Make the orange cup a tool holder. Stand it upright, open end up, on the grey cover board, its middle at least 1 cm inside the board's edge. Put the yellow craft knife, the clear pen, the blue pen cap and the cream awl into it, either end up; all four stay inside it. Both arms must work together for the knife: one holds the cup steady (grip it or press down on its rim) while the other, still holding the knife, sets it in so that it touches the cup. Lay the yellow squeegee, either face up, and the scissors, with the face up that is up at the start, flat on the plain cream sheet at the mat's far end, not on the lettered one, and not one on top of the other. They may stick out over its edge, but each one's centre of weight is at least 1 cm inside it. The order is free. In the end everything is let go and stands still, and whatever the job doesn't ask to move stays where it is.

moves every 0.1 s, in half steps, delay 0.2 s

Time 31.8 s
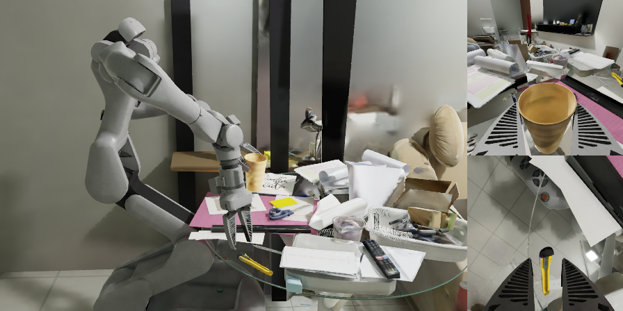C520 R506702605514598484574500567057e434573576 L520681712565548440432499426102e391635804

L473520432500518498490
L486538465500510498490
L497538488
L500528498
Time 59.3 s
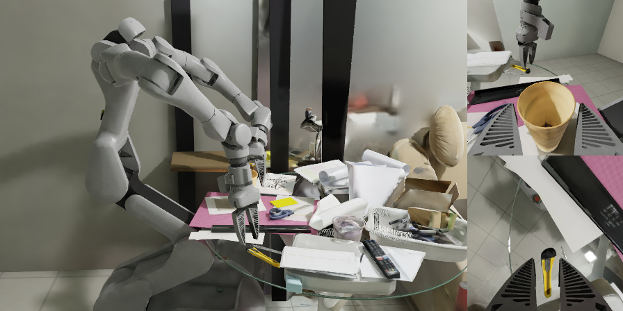C520 R512705615514598484574501567046e446574580 L510690695476549416404500527109e475597807

L500506502502500500460
L502506502502500500460
L502504502
L502504502
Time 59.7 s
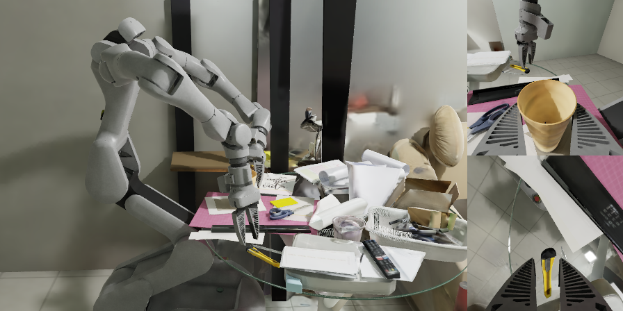C520 R512705615514598484574501567046e447574580 L509691694476549416404500527099e475598806

L500504504
L500504504
L502504504
L502504504
L500504502
L500504502
L500504502
L500504502
R502512498 L500504502
R504522496 L500504502
R502522496502500500500 L500504502
R502518498 L500504502
R500516500 L500504502
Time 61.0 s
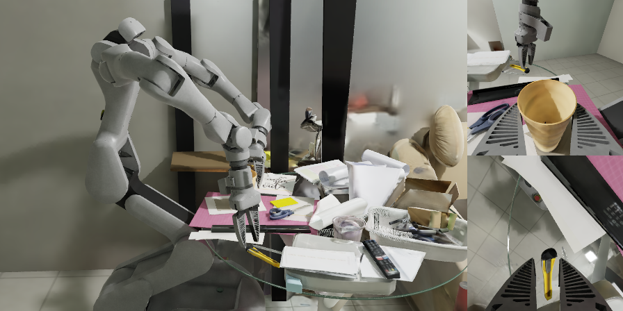C520 R513708614514598484574500567046e447575581 L509691694476549416404500527099e475598806

R500516502 L500504502
R502514502 L500504502
R502512500 L500504502
R502512502 L500504502
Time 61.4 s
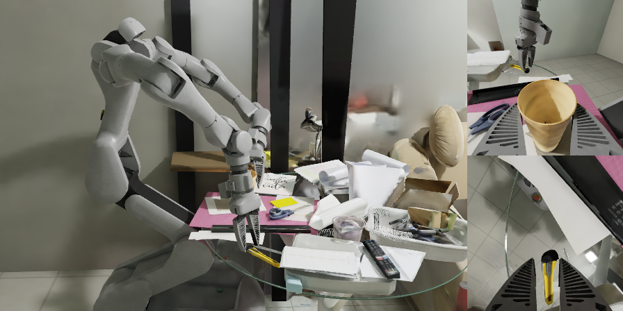C520 R513711613514598484574500567046e448577581 L509691694476549416404500527099e475598806

R502510502 L500504502
R502506502502500500460 L500504502
R500502504502500500460 L500504502
R498502504500498500468
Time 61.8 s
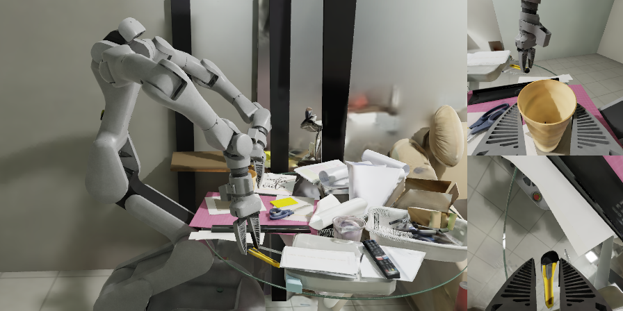C520 R513712613514598484575500567039e448578581 L509691694476549416404500527099e475598806

R498502504500498500468
R498500502500500500468
hold
hold
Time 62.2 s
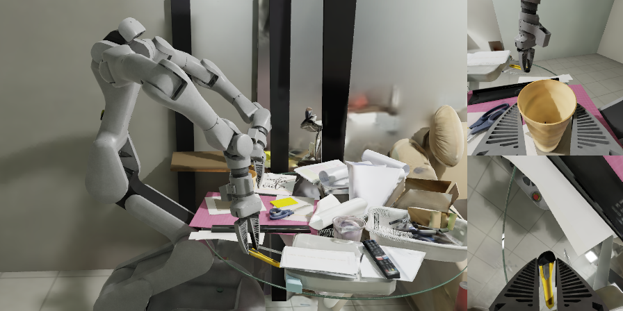C520 R513712613514598484575500567033e448577581 L509691694476549416404500527099e475598806

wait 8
R500480500
R500460500
R505430510506502501490
R504410520510504503490
R509400549523512510490
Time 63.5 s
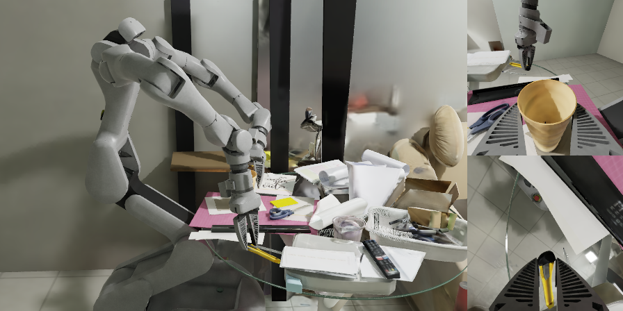C520 R512707614513598485575500566033e447576581 L509691694476549416404500527099e475598806

R514398577534518515490
R517400581536522514490
R511404581536522516490
R511404583536522518490
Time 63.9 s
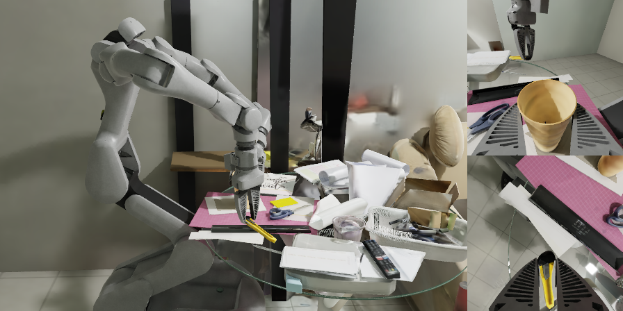C520 R511687629501600506582496557033e444570579 L509691694476549416404500527099e475598806

R511406583538522518490
R509406584538522518490e508500503
R507410584536522518490
R505414584538522518490
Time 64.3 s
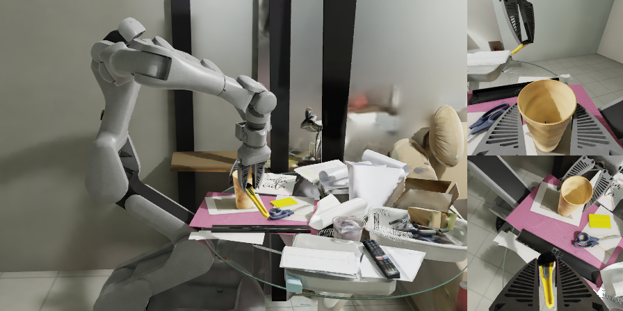C520 R512669646491595531590494543033e446569580 L509691694476549416404500527099e475598806

R505414584538522518490
R502424592544522519490
R499434601550522519490
R497462603556522516490
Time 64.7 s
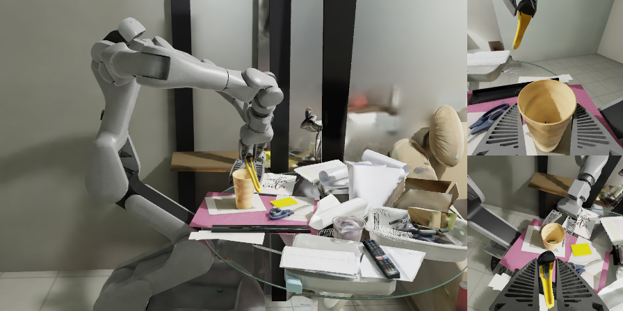C520 R512651666486580558596497528032e447571581 L509691694476549416404500527099e475598806

R493480603560520512490
R487498590553516510490
R486504578545512509490
R490504555533508507490
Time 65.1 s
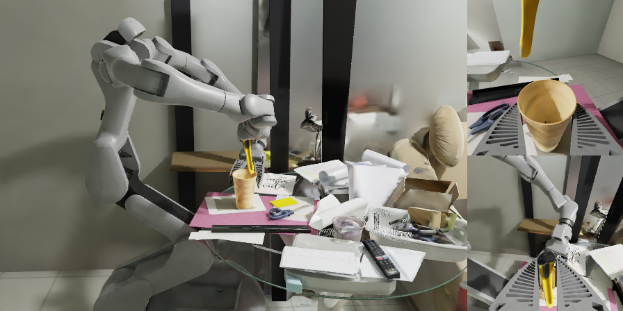C520 R511642687489550586599499513032e444579580 L509691694476549416404500527099e475598806

R494504537523506504490e497544506
R502500518512504501490e496528502
R500506504
R506500499
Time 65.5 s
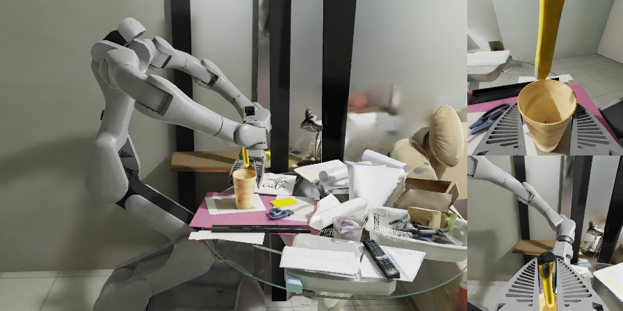C520 R509642698492530595600501508032e444588580 L509691694476549416404500527099e475598806

R508496499
R510496499
R508496499
R504498500
